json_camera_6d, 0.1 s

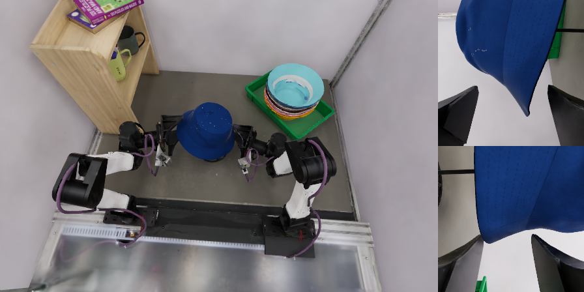R 64 -58 956, -94 -30 18, -2 -47 -88, 59. L -139 -76 887, 98 -16 9, -1 46 89, 86. Camera 958, 0 -47 -88
{"right": {"position": [0.064, -0.058, 0.956], "rotation": [-0.354, 0.827, -0.436, -0.020, -0.473, -0.881], "gripper": 0.059}, "left": {"position": [-0.139, -0.076, 0.887], "rotation": [0.186, 0.875, -0.446, -0.007, 0.455, 0.890], "gripper": 0.086}}

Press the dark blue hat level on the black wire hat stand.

{"right": {"position": [0.061, -0.059, 0.952], "rotation": [-0.345, 0.831, -0.437, 0.006, -0.464, -0.886], "gripper": 0.058}, "left": {"position": [-0.138, -0.076, 0.884], "rotation": [0.184, 0.878, -0.442, -0.005, 0.450, 0.893], "gripper": 0.086}}
